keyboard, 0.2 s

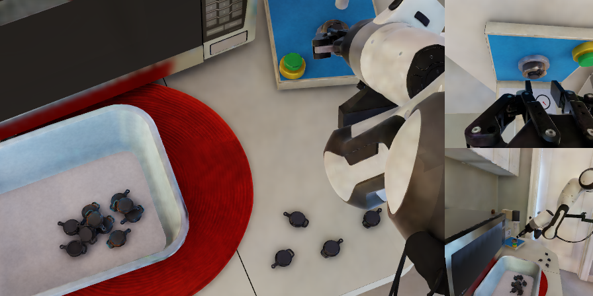R 181 865 651, -12 70 70, -98 0 -17, 33. Camera 954, 0 88 47, 100 0 0

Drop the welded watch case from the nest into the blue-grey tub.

> a1 f6 w10 x1
